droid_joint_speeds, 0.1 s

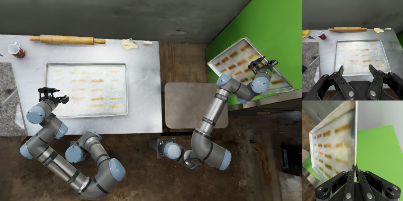R joints -118 -101 -70 -40 74 -81, 554 -879 613, 60 -63 -49, 34 -35 87, 7. L joints -46 -54 -110 -87 71 40, 372 404 418, 45 -2 -89, 0 -100 2, 88. Camera 158 5 1632, 15 -14 -98, -2 -99 14

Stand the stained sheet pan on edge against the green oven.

[0.00, -0.01, 0.00, -0.01, 0.00, -0.01, 1.00, 0.00, 0.00, 0.00, 0.00, 0.00, 0.00, 0.00]
